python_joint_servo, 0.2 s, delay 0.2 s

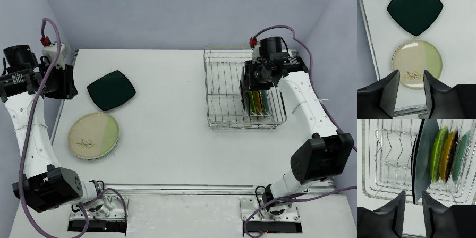R joints 9 92 92 -55 -2 3, 380 -232 232, 54 13 -83, 14 -99 -6, 24. L joints 23 77 92 -65 23 25, 307 378 308, 69 -13 -72, -18 -98 0, 36. Camera -164 16 962, 49 1 -87, 1 -100 0
right.servo_j([0.165, 1.611, 1.603, -0.967, -0.038, 0.057])
right.gripper.move(0.024)
left.servo_j([0.394, 1.349, 1.605, -1.138, 0.399, 0.429])
left.gripper.move(0.036)

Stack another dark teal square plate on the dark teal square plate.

right.servo_j([0.174, 1.696, 1.619, -0.930, -0.029, 0.062])
right.gripper.move(0.025)
